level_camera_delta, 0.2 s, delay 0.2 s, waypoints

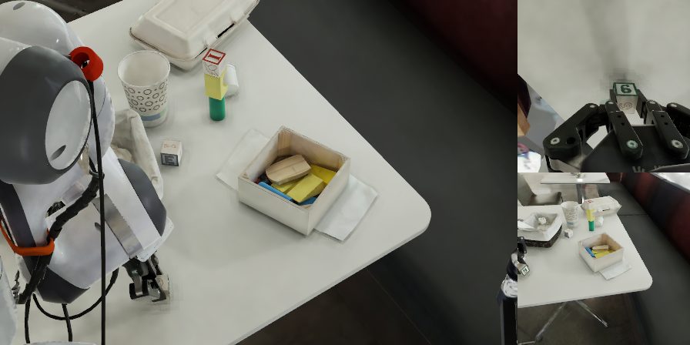R -148 1130 695, 24 97 1, -12 2 99, 29. Camera 1163, 0 78 63, 100 0 0

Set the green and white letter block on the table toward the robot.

R494515504503500502471
